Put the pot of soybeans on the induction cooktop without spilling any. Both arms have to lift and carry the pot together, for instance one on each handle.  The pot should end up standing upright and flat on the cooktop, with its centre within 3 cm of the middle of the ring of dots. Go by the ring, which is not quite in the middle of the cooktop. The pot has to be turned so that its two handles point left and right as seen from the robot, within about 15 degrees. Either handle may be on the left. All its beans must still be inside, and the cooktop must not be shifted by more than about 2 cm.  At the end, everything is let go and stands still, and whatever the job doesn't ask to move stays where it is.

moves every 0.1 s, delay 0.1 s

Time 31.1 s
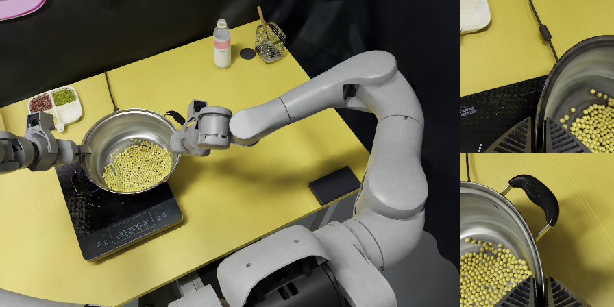C558 R462750409466586538594534506010e573663387 L398748407521583552596472506011e399620301

R465493484502508501490e439481504 L468508497498508501490e503517515
R465494484502508501490 L468509497498507500490e504521517
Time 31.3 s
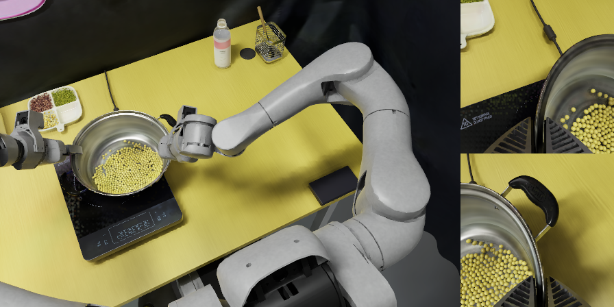C558 R456750406469586540594534500010e562660389 L392747407524583550596473499011e400623304

R468499483501507500490 L472513495498506500490
R471503483500507500490e451498490 L476514497499506501490
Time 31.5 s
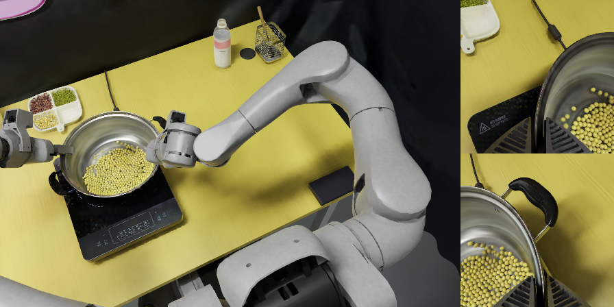C558 R449749403471585543594535495009e551658389 L386748407527583548596472494011e401627308

R479502487500505501491 L484511500499504500490
R485500492 L490510500499502500490
